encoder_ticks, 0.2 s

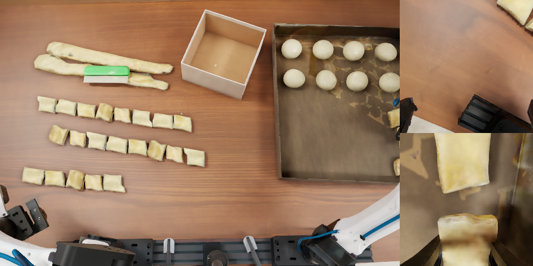R joints -44 120 88 -57 0 -42, 283 -528 47, 1 -2 -100, -5 -100 2, 36. L joints 77 66 49 -66 8 46, 67 433 128, 17 8 -98, 50 -87 1, 94. Camera 38 27 919, 29 0 -96, -2 -100 -1
1549,3411,3052,1401,2054,1574,36,2921,2798,2607,1300,2138,2575,94

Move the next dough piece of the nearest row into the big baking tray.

1543,3449,3018,1431,2050,1562,35,2921,2798,2607,1300,2138,2575,94
